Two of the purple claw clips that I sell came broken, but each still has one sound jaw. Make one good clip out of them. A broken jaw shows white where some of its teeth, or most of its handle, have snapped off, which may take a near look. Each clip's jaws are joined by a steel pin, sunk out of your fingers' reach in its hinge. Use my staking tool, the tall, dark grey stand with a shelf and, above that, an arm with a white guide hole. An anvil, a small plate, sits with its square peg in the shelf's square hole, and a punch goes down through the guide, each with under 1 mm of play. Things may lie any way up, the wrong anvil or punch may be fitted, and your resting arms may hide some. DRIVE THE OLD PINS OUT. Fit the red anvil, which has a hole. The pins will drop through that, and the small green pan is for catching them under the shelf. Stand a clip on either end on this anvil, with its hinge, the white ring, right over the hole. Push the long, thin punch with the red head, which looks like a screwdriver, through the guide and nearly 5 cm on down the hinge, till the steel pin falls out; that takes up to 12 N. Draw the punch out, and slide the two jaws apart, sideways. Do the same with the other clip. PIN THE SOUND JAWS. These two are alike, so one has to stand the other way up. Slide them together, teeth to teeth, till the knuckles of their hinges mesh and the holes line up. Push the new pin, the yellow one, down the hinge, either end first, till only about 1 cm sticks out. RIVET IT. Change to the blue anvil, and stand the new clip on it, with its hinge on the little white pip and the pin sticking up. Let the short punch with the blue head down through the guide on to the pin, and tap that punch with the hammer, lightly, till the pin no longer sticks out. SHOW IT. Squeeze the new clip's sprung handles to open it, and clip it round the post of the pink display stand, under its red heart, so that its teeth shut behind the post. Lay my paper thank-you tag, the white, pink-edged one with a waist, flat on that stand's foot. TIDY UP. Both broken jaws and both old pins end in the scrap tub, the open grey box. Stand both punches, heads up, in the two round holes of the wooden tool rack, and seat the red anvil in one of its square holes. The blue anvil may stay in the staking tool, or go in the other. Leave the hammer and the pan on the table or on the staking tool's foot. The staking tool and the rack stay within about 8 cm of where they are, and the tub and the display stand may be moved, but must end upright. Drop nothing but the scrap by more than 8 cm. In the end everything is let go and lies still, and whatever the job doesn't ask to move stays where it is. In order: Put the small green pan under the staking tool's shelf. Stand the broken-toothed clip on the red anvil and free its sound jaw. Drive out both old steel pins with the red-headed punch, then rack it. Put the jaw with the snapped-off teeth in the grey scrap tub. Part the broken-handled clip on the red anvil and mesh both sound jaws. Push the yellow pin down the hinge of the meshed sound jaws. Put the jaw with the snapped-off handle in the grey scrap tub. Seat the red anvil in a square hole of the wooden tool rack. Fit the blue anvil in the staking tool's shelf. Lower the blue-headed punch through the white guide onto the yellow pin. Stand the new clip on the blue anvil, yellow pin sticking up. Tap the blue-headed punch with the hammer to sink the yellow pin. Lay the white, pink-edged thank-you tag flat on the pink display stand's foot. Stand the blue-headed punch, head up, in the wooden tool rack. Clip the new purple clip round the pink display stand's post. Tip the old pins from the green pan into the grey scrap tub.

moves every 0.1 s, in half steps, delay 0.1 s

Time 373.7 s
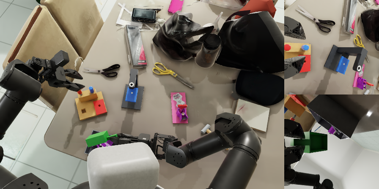C565 R469762320402509518483417448016e586691301 L438748380558579519531500405039e373703291

R497470507480506501490
R497482505492502502490
R498492502
hold
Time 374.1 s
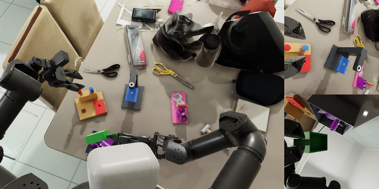C565 R468759321402510520482412456016e588688300 L438748380558579519531500405039e373703291

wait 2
R502486500
R504474499
R505470497
R505470497
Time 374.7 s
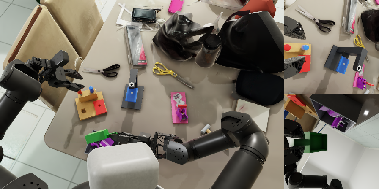C565 R469755321403509520482412455016e589686300 L438748380558579519531500405039e373703291

R505470497
R505470497
R505472497
R506476499
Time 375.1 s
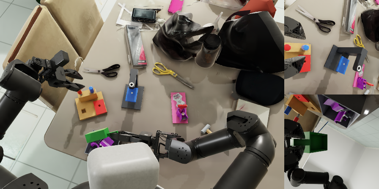C565 R470750321402509520483412455016e592681298 L438748380558579519531500405039e373703291

R506474499
R506472499
R505470497
R505472497
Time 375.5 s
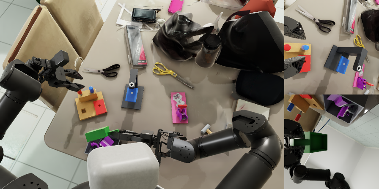C565 R472743320402509520483412455016e595677296 L438748380558579519531500405039e373703291

R505472497
R506470499
R508470498
R506474499
